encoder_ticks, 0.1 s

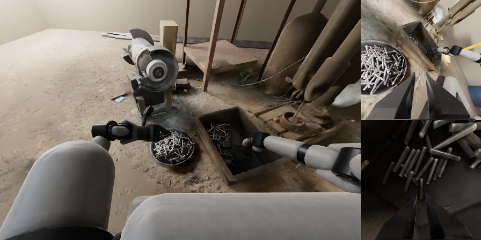R joints -26 37 -52 -71 -13 28 -46, 466 -254 32, 2 8 -100, 96 -27 0, 20. L joints 12 33 8 -125 45 67 -39, 466 117 247, 32 -83 -45, -48 -56 68, 23. Torso joints 12. Base. Camera 65 59 748, 69 0 -72, 0 -100 0
1753,2473,1461,1238,1896,2366,1520,20,2185,2423,2143,629,2556,2812,1599,23,12,0,0,2048

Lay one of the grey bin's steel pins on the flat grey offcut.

1756,2468,1463,1246,1892,2362,1521,21,2185,2423,2143,629,2556,2812,1599,24,12,0,0,2048
